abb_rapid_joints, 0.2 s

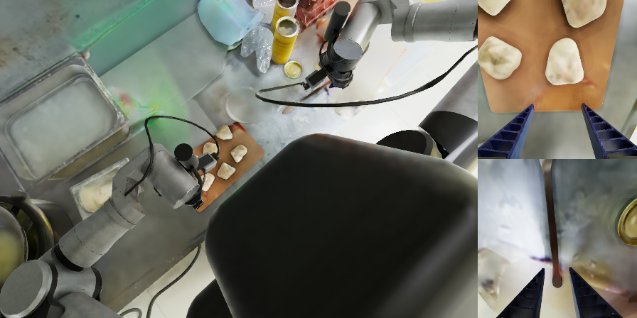R joints -36 -101 61 -104 -87 54 -151, 259 -502 21, 0 -5 -100, 99 -17 0, 36. L joints -73 43 -71 -114 70 88 92, 286 77 27, 0 0 -100, -100 -1 0, 69. Camera 138 6 784, 16 -14 -98, -67 -75 0
T_ROB_R: MoveAbsJ [-36.4,-101.2,60.8,-103.8,-86.9,54.4,-150.7], vmax, fine, tool0;
T_ROB_R: g_MoveTo 36.0;
T_ROB_L: MoveAbsJ [-72.8,43.0,-71.4,-113.7,70.2,88.4,91.8], vmax, fine, tool0;
T_ROB_L: g_MoveTo 68.7;

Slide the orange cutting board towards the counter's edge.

T_ROB_R: MoveAbsJ [-36.1,-101.0,61.1,-103.9,-86.3,54.1,-150.2], vmax, fine, tool0;
T_ROB_R: g_MoveTo 36.1;
T_ROB_L: MoveAbsJ [-72.9,42.9,-72.5,-113.4,70.1,87.5,91.6], vmax, fine, tool0;
T_ROB_L: g_MoveTo 69.3;
